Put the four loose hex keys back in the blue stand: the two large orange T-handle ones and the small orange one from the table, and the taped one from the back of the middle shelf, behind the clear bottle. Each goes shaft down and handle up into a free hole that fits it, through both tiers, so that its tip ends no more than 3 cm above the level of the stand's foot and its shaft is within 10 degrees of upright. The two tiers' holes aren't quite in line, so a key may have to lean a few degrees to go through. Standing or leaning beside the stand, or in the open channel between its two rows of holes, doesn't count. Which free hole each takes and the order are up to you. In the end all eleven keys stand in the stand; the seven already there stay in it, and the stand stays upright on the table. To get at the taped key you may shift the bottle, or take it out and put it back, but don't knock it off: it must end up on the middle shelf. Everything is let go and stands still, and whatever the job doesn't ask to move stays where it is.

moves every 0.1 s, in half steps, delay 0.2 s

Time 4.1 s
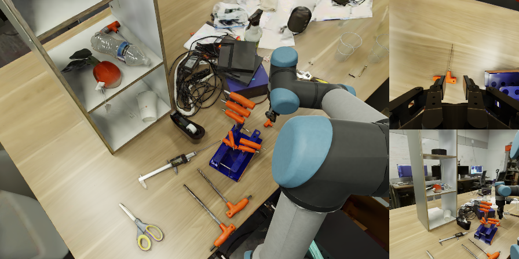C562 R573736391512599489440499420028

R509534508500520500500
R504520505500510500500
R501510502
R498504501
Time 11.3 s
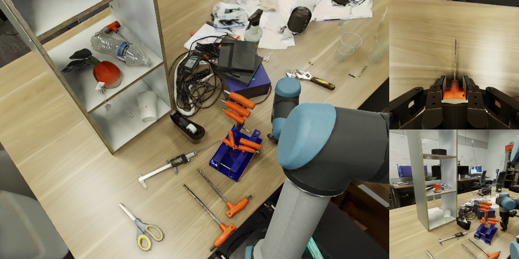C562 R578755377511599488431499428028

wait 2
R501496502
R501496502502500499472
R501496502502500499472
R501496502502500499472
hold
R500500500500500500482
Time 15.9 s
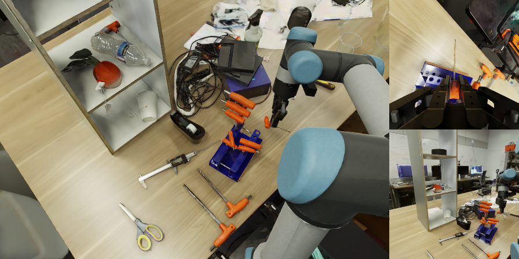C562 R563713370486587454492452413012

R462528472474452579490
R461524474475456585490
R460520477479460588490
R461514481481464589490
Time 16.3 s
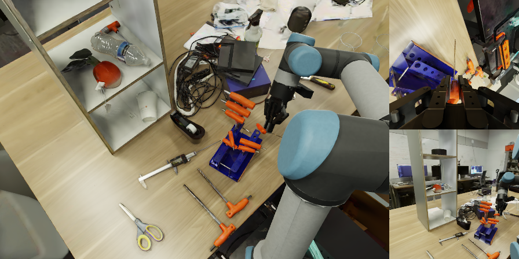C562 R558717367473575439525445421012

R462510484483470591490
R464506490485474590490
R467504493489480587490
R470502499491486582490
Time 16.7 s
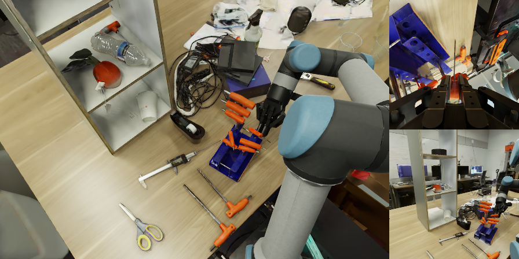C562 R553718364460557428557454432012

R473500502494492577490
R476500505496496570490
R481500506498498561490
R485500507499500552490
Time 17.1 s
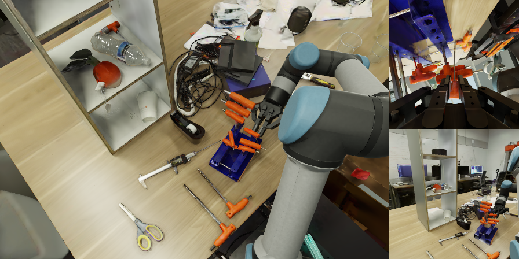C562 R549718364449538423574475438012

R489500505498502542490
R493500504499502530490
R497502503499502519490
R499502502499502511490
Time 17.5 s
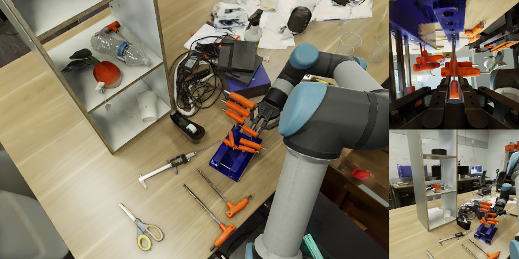C562 R546718365442525423578492439012

R502502501500502506490
hold
R504502501
R502502501
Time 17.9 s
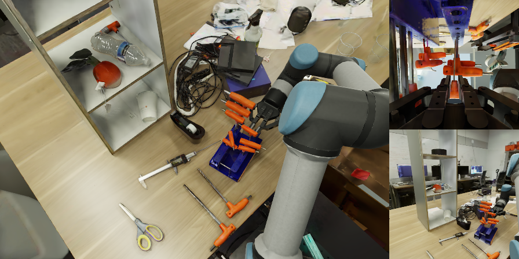C562 R546718365440521423579497438012

R502502499
hold
hold
hold
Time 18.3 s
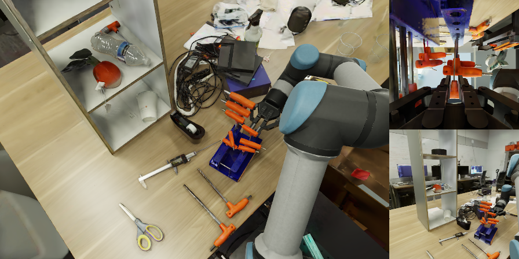C562 R546718365439521423578497438012

hold
R499504498
R499506496
R496510495498500499490
R496512495
R496512495
R497512497
R499512496
R499512496
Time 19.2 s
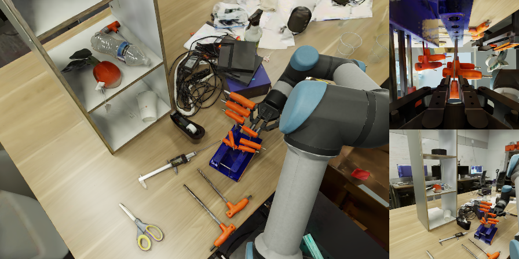C562 R546719365439520423578497437012

R499512496
R499510498
R499516498
R499522498502500499490
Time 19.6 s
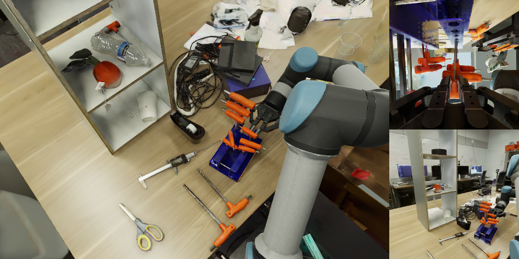C562 R546720364439520423578496437012

R499528496
R499524496
R499526496501500498490
R499526496
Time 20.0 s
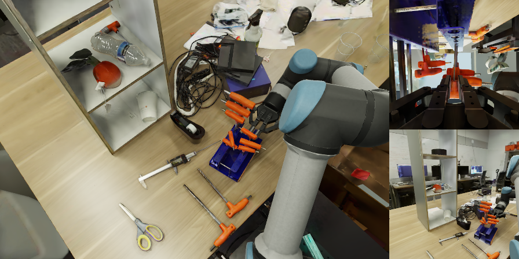C562 R546723364439521423578497437012

R501526498
R501526498501500498490
R501520498
R501518498
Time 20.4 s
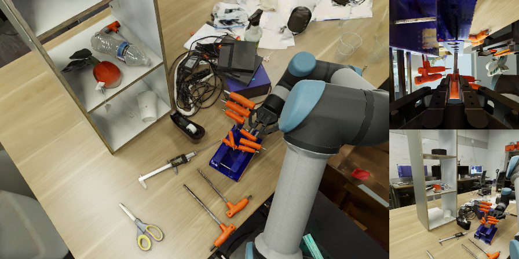C562 R546726364439522423578496437012

R501518498
R501518498
R501516498
R501516498
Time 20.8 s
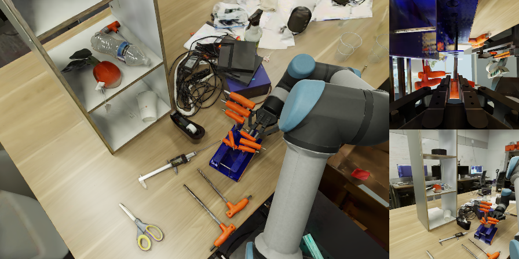C562 R546728364439522424578496437012

R501514498
R501514498
R501512498
R501512498
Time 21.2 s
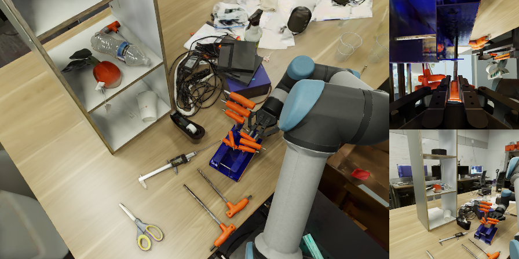C562 R546730364439522424578496437012

R501510498
R501510498
R501510498
R501510498
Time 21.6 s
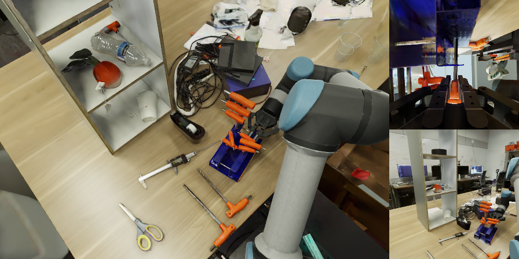C562 R546731364439522424578496437012

R501510496
R501510496
R501510496
R501510498
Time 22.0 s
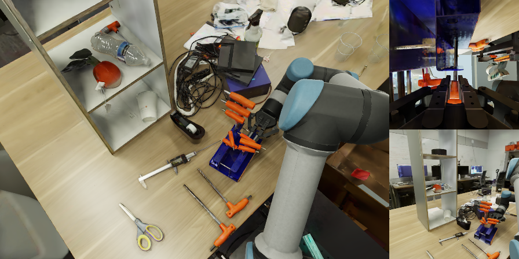C562 R546732364439522424578496437012

R501510498
R501508498
R501506498
R501504498
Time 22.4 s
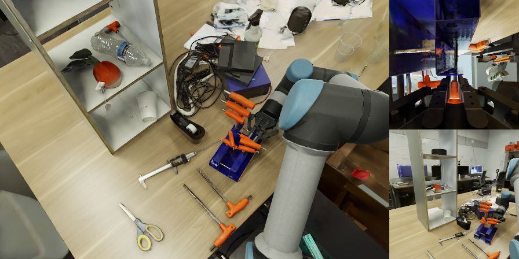C562 R546733364439522424578496437012

hold
hold
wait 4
R500500500500500500514
R500500500500500500508
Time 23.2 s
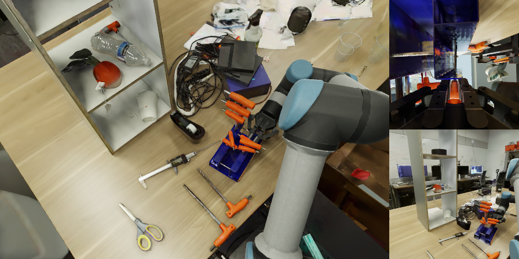C562 R546734363440522423578496437012

R500500500500500500508
R500500500500500500508
R500500500500500500505
hold
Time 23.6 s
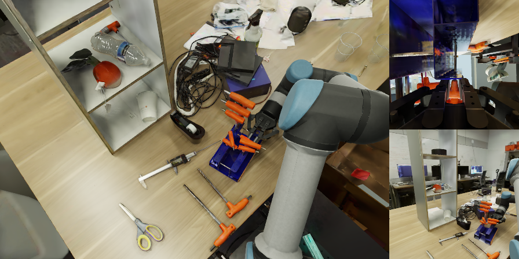C562 R546734363440522423578496437018

hold
hold
hold
hold
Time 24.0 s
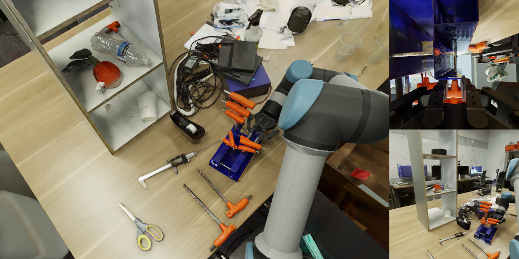C562 R546734363440522423578496437020

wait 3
R507500508
R514502519
R520500525
R524500532
R527498536
R531498539
R524498530
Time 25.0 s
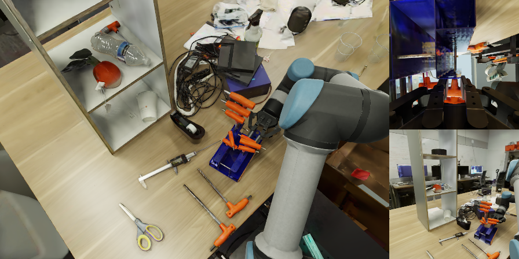C562 R548734366440522423578496437020

R524494530
R524492530
R523490529
R540462542511496501500
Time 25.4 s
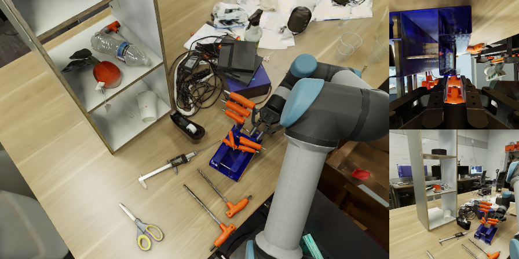C562 R551734370440522423578496437020

R556434554520492502500
R570410567534484502520
R581392574544480501520
R564410560538482501520
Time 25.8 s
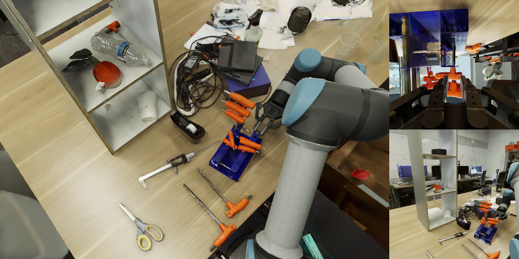C562 R556730374441524423579498438020

R546434542527488500520
R526458525516492499511
R512474513510496499500
R506484507506498500500
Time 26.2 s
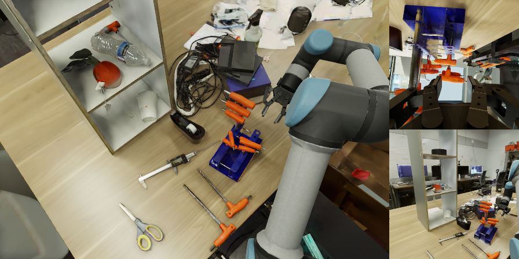C562 R563721381446535424583507444040

R504488505
R501490504
R501494502
hold
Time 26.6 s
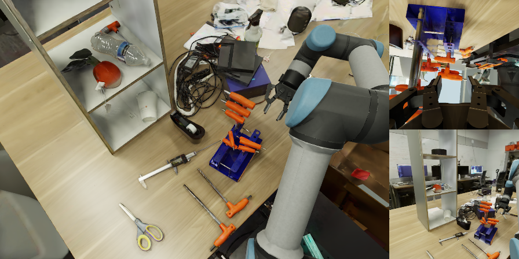C562 R565718382447537424583509446040

hold
hold
hold
hold
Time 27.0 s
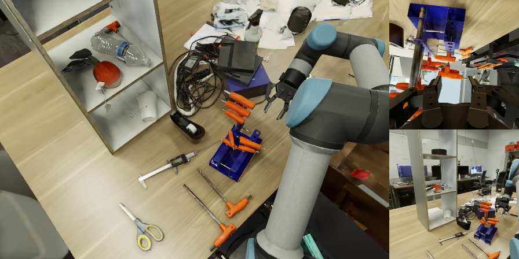C562 R565718383447538424584509446040

R498504501
R494508502504498499500
R487514506510494499500
R478522511521488500500
R467528516529482500500
R457534523540476501500
R449538530548472500500
R438540537556466500500
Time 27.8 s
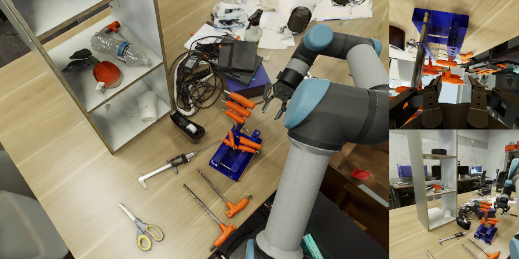C562 R563720384450544425585513450040

R428538547565460499500
R420536553571456501500
R410530561576450502500
R401522567580446503500
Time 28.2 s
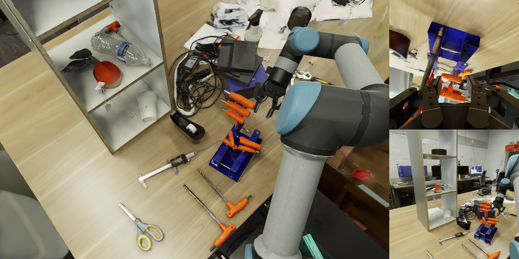C562 R556725388459560431591522465040

R390512573584442502500
R379498578588438501500
R369484579592436501500
R360466578594432501500
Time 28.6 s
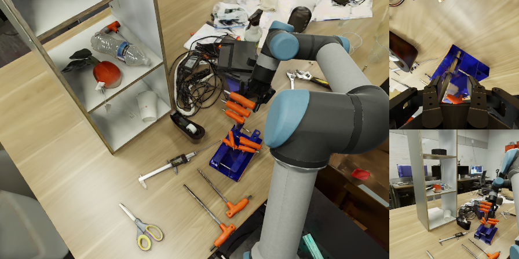C562 R545728396471580447595530494040

R351450574594432501500
R342432566596430500500
R336414558596430500500
R330398545596430500500
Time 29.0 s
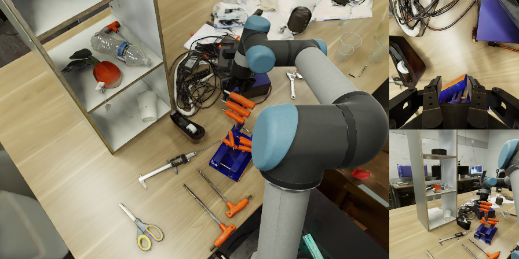C562 R530725406482595476592526531040

R328382533594432499500
R329368516594434499500
R331358501592438499500
R337350485590442500500
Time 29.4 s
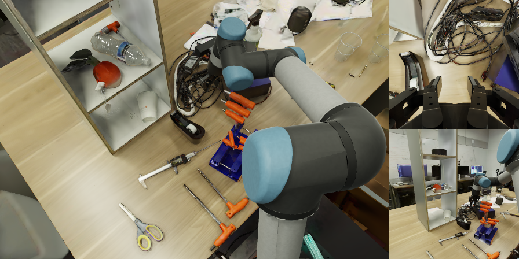C562 R510714413484598510578507563040

R345346470585446499500
R355346456582450500500
R367348446577454500500
R379354438571460501500
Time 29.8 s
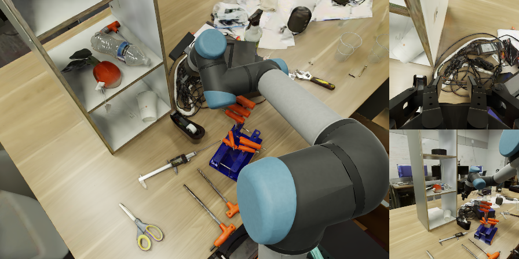C562 R491697412477588541560480577040

R394364434565464501500
R408374432559468501500
R422390434551474501500
R436406440542478502500
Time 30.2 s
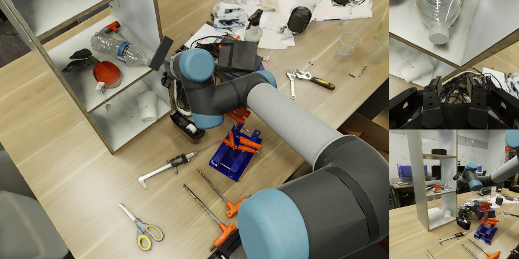C562 R476679406468573561546456577040

R451426448534484502500
R465446460525488501500
R477466473517492501500
R487480483510496499500
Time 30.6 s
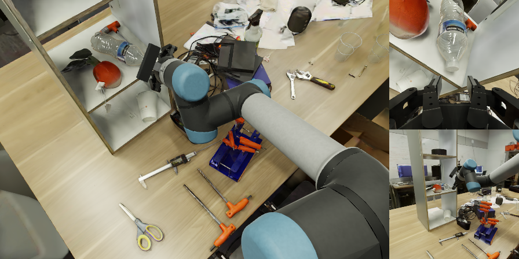C562 R468668399461560570540443572040

R491490490
R494496493
R494498495
R496500495
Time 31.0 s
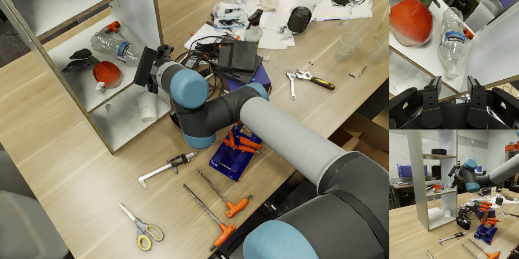C562 R466664397460556572538439569040

R497500497
hold
hold
hold
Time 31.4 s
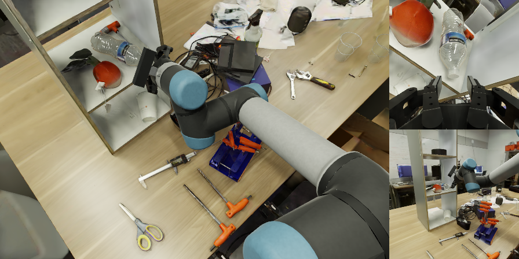C562 R466664397460556572538438569040

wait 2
R489514520
R471546555
R461562572498498501500
R465556565
R474542545
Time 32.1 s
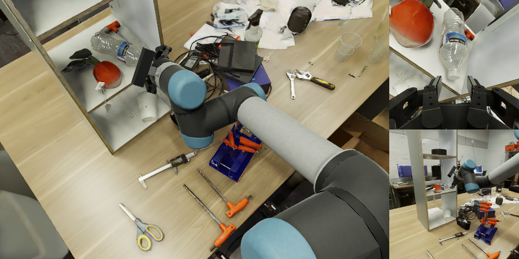C562 R465666399460556572538438569040

R485526527
R492514515
R497508509
R498504507
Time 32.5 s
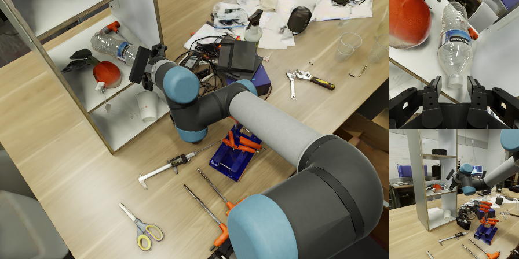C562 R461671405459556572537439570040

R500502506
R499502504
hold
hold
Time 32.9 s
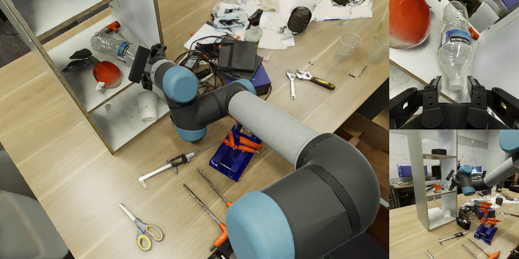C562 R460672405459556572537439570040

hold
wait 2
R502500499500500500460
R502500499500500500460
R501500498500500500460
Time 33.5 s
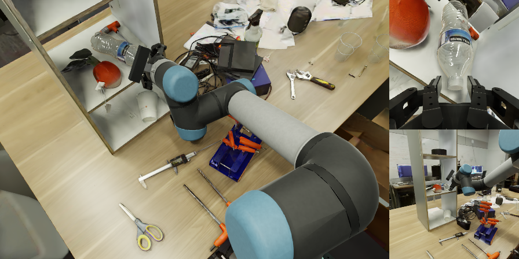C562 R460672406459556571537439570040

R501500498
R499500498500500500470
R499498498500500500476
R499498498500500500476
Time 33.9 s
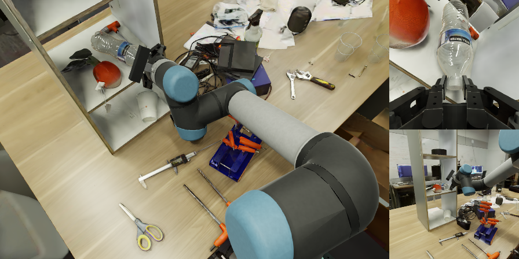C562 R461672406459556572537439570023

R499498498500500500476
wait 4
R520466482
R540430465
R561400446
R576380433
